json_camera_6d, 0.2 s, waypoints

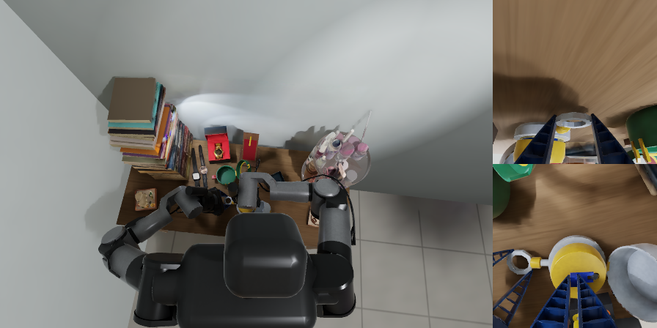R -5 183 1178, -4 31 95, 96 28 -5, 7. L -89 172 1227, 47 14 87, -31 -90 30, 38. Camera 1239, 1 -32 -95
{"right": {"position": [-0.005, 0.183, 1.178], "rotation": [0.279, -0.909, 0.310, 0.959, 0.277, -0.050], "gripper": 0.007}, "left": {"position": [-0.089, 0.172, 1.227], "rotation": [-0.830, 0.409, 0.379, -0.305, -0.902, 0.304], "gripper": 0.038}}

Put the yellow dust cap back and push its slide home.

{"right": {"position": [0.009, 0.188, 1.178], "rotation": [0.286, -0.906, 0.313, 0.958, 0.276, -0.075], "gripper": 0.000}, "left": {"position": [-0.097, 0.171, 1.231], "rotation": [-0.838, 0.407, 0.363, -0.310, -0.903, 0.298], "gripper": 0.026}}
